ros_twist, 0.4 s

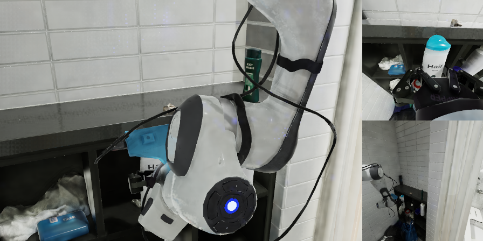R 699 73 195, 83 -42 -36, -45 -89 1, 64. Camera 250 490 545, 62 -70 -36, -75 -66 -1

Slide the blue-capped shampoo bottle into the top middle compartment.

twist: {linear: {x: 0.008, y: -0.018, z: -0.092}, angular: {x: 0.00, y: 0.02, z: -0.01}}
gripper: {position: 0.024}
